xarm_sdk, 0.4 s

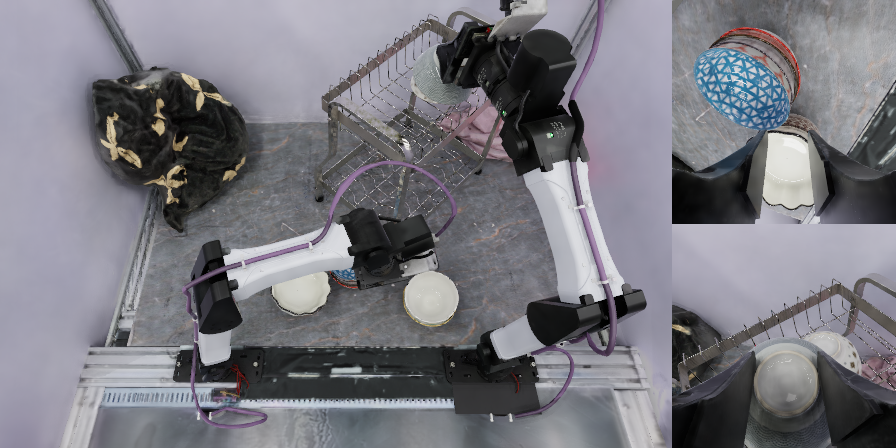R 430 -180 509, 96 29 3, 30 -94 -15, 50. L 163 -27 167, 26 -14 -96, -96 -18 -23, 32. Camera -170 9 954, 50 3 -87, 1 -100 -3
right.set_servo_cartesian([429.7, -179.7, 509.4, -78.6, -81.0, -84.2])
right.set_gripper_position(481)
left.set_servo_cartesian([163.1, -26.8, 166.8, -166.2, -10.3, -81.8])
left.set_gripper_position(306)

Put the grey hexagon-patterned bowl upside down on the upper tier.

right.set_servo_cartesian([499.2, -188.3, 480.6, -112.6, -87.4, -51.5])
right.set_gripper_position(88)
left.set_servo_cartesian([169.8, -11.9, 119.9, -171.0, -6.9, -80.0])
left.set_gripper_position(313)
